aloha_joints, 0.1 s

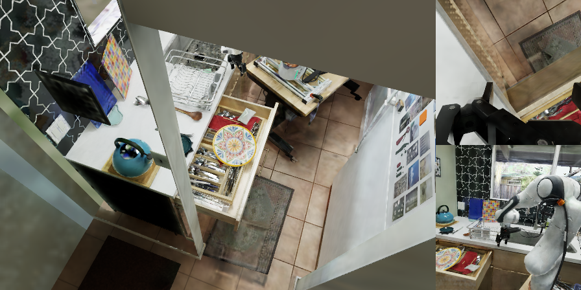R joints -15 -15 -6 -148 7 131 -24, 388 -129 273, -1 11 -99, 6 99 11, 88. Camera 1392 833 1693, -34 -39 -86, -75 66 -1
[-0.264, -0.264, -0.110, -2.586, 0.129, 2.283, -0.411, 1.00]

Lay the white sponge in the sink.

[-0.226, -0.272, -0.049, -2.609, 0.115, 2.267, -0.326, 1.00]
